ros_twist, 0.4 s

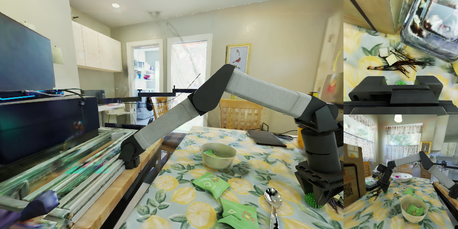R 534 1 17, 37 6 -93, 18 -98 1, 22. Camera 216 -388 316, -18 96 -19, 98 19 0

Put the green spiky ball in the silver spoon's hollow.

twist: {linear: {x: -0.044, y: -0.009, z: 0.077}, angular: {x: -0.03, y: 0.01, z: 0.41}}
gripper: {position: 0.015}
